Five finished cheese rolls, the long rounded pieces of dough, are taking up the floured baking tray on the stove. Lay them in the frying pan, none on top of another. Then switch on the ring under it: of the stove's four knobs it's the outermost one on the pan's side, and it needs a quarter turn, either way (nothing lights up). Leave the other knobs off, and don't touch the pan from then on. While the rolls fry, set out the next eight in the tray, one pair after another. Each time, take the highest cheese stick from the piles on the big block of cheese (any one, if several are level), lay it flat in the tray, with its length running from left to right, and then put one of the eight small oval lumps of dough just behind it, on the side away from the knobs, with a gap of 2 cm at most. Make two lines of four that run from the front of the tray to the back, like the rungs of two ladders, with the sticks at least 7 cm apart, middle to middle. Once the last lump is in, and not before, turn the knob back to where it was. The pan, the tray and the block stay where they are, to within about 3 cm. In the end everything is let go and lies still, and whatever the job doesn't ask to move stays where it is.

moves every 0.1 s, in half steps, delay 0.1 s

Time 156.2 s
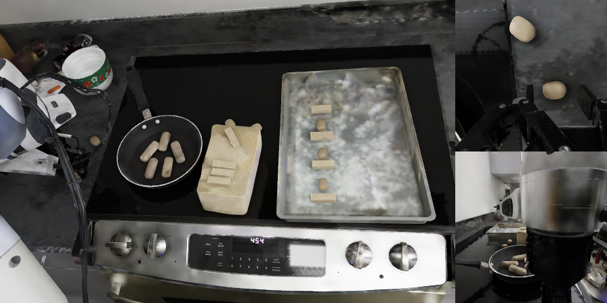C553 R369714402500600499402500520054e409577318

R498516507
R498506507
R497502505
R497502505
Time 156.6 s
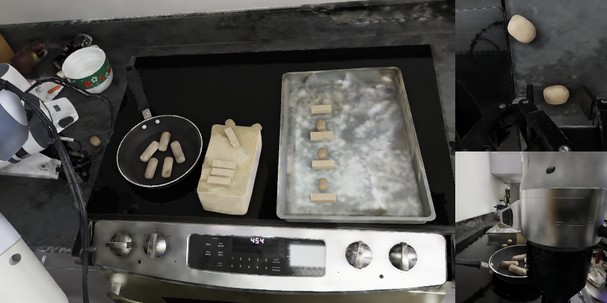C553 R369717403501600499402501520054e408579319

R499504502
R498504501500500500460
R498504501500500500460
R498502499500500500460
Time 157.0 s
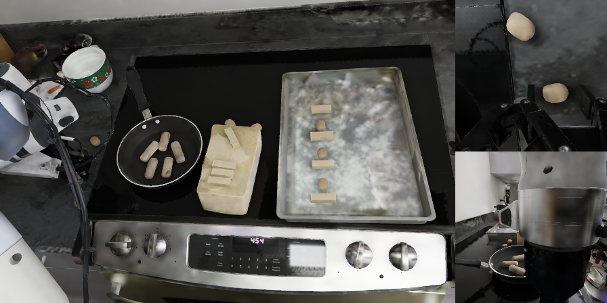C553 R369717403500600499402501520042e408579319

R498500501500500500460
R500498500500500500468
R500498500500500500477
R501480498500500500477
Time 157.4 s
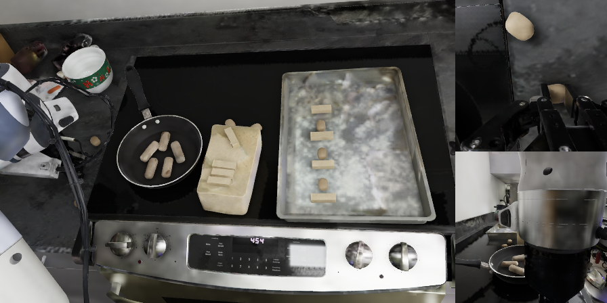C553 R369717403500600499402500520022e408579319

R501464498500500500477
R523426500
R544390503
R593374506499498498490
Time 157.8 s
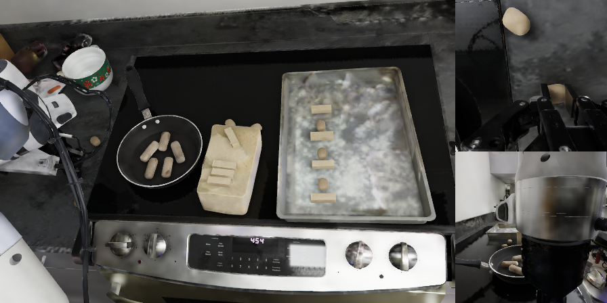C553 R369712406499600501402499521022e410576318

R634372505
R671392504497492497490
R689414501495490497490
R694438497495490497490
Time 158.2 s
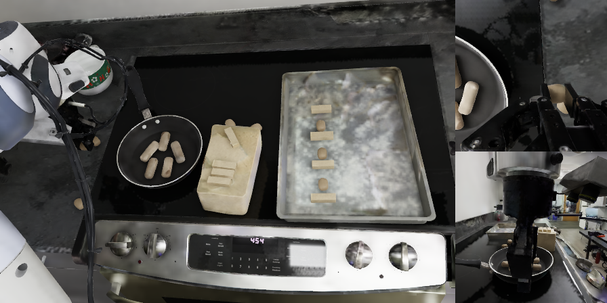C553 R385698412499600503402499522022e417568316

R690452499497488497490
R686464498498488499490
R680470501498488499490
R678476506499488498490
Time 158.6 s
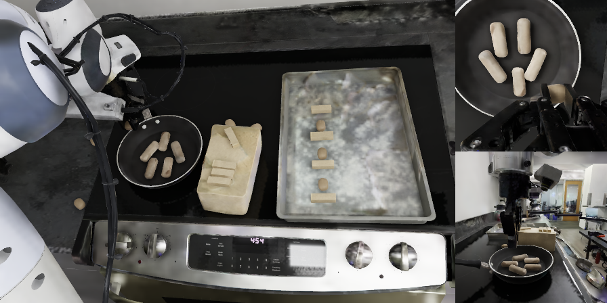C553 R414692418500600504402500520022e428563316

R676480508500488500490
R673484511500488500490
R670486516501488502490
R668486523501490502490
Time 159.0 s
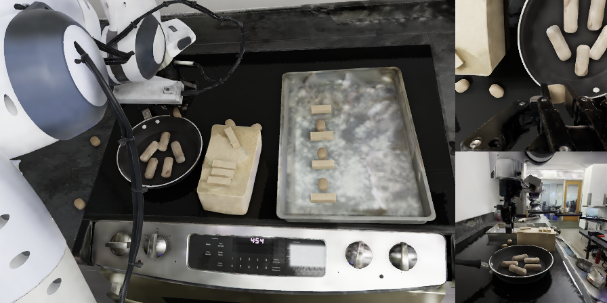C553 R446690422502600504401501517022e439562318

R666490532503490503490
R667498536501490502490
R666506540501490502490
R665516543499490502490
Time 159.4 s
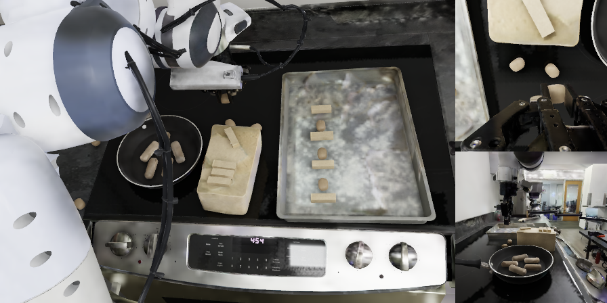C553 R470689426502600507401501516022e447564321

R665522545499490502490e578566545
R662532548499490502490e581580549
R659542551499490504490
R638554550499488504490
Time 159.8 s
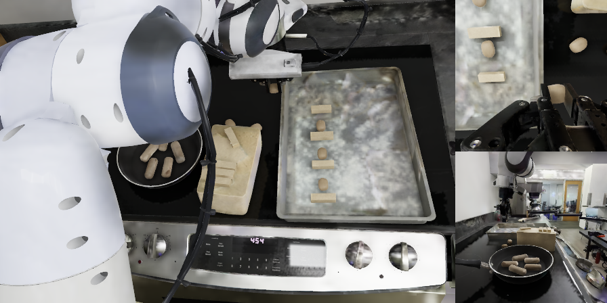C553 R500692432503600508401502514022e460574327

R617562549499490504490
R582568544499490504490
R557570541501490504490
R531570537501490504490
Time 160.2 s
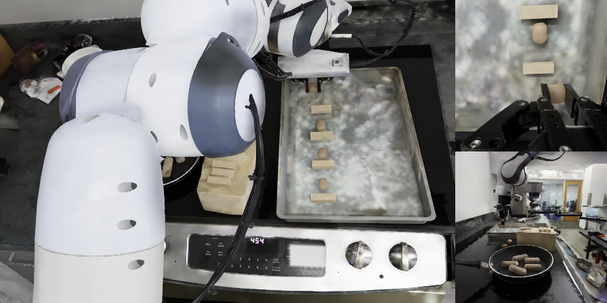C553 R516700436503600508401502513022e468585332

R518566535501492504490
R506554531499492504490
R501542527499492504490
R497526521499492504490
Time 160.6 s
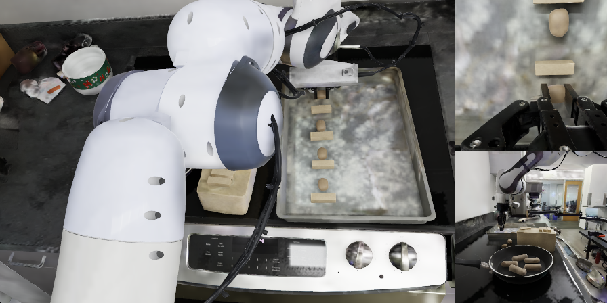C553 R520710439503600508401502512022e472596335

R496516516499494504490
R495506505499494504490
R495500495499494504490
R494496493499494504490
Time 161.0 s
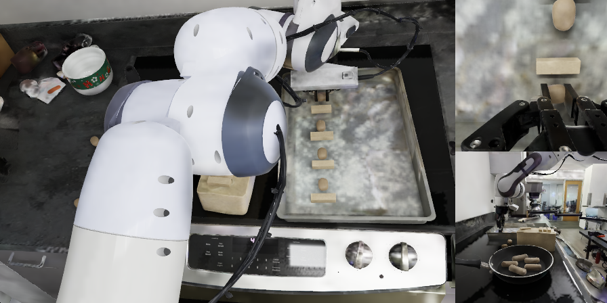C553 R520714441503600508401502511022e472601336

R495494495499494504490
R493494496499494504490
R493494496499494504490
R493494496499494504490
R493494496499494504490
R493494496499494504490
R495494495
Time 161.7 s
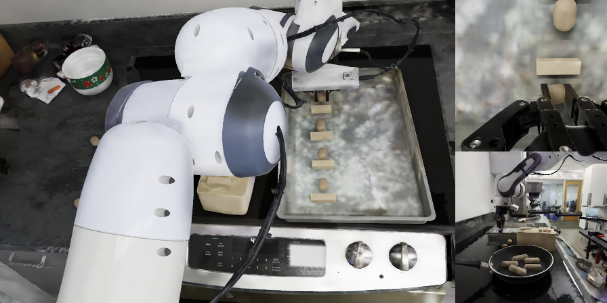C553 R520714441502600508400501510022e473601336

R497494495
R497494497
R498494499
R498494499
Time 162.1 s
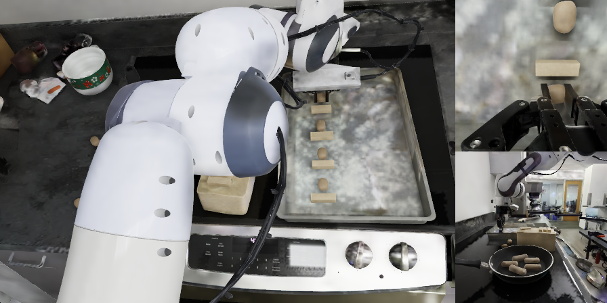C553 R519714440501600508400500509022e473600336

hold
hold
hold
R499502496
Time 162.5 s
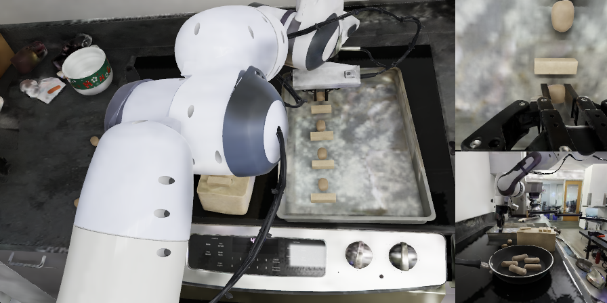C553 R519713440500600508400500509022e473600336

R499502496
R499502496
hold
hold
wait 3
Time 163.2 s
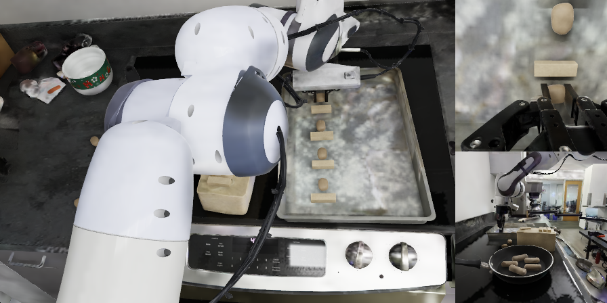C553 R519713440500600508400499509022e473600336

hold
hold
hold
hold
R502502501501500498514
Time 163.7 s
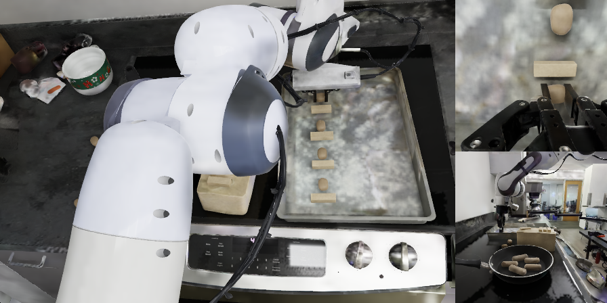C553 R519713440500600508400499509022e473600336

R501500502501500498513
R501484502501500498513
R500466500500500500507
R481434482499496498506
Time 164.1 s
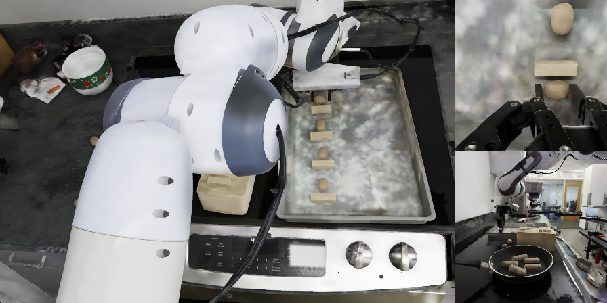C553 R519713440500600508400500509035e472598335

R462410465498490499506
R423402436493480498505
R394400413491472496500
R371416392491464496500
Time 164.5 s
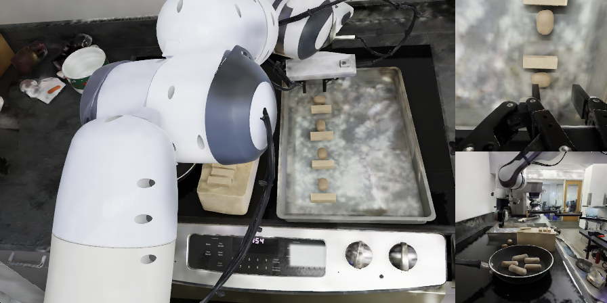C553 R511700436499600508400499502042e468585331

R361430378490460494500
R359444370490458494500
R361452370490458494500
R375458380493462496500
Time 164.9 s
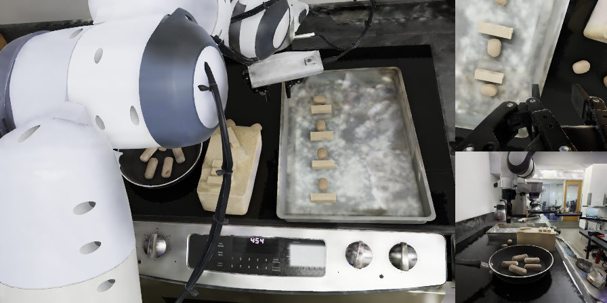C553 R489691422498600503402499482042e459567322

R388462391495466495500
R417470415497474497500
R441480433499482496500
R466492457501488496500
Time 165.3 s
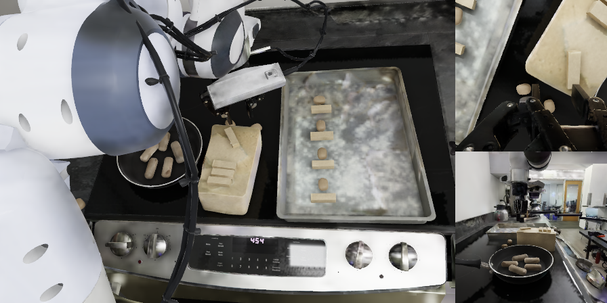C553 R471687407498600499405497468042e453556312

R483504474500490494500
R498518492502494493500
R506528507503494495500
R512528513503496495500
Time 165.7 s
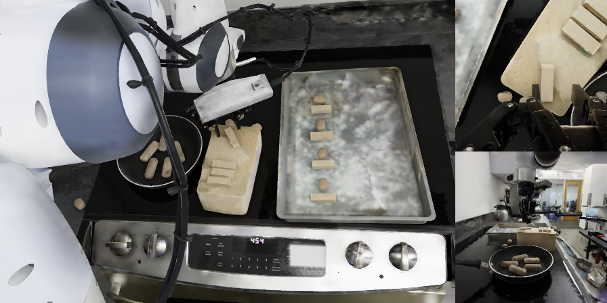C553 R467689402498600499407498465042e452553309

R515526517
R512516515
R512508513
R510504516
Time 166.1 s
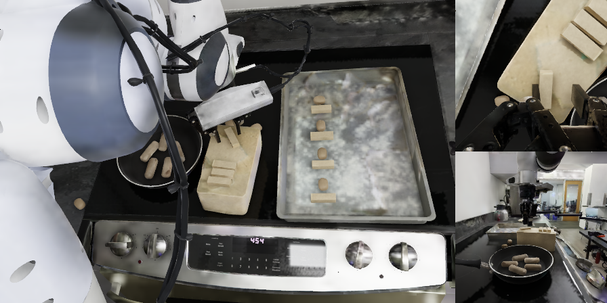C553 R466691401498600499407498464042e452554310

R513502517
R513500517
R513500517
R513500517
R513500517
R512502515
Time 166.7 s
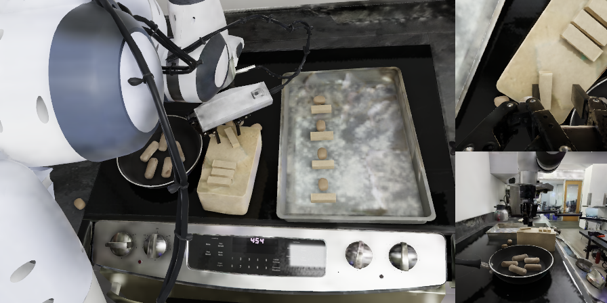C553 R467691402499600499407499463042e452554310

R510502514
R509502512
R507502511
R505504509
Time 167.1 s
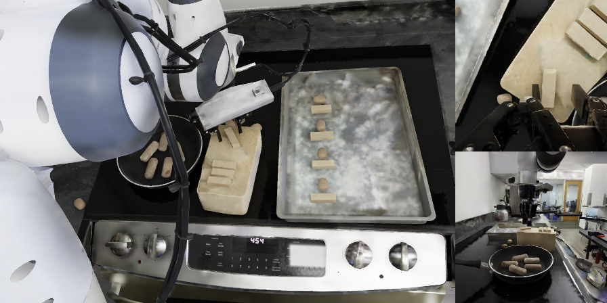C553 R468690403500600500407500463042e452554310

R502504506
R499504502
hold
hold
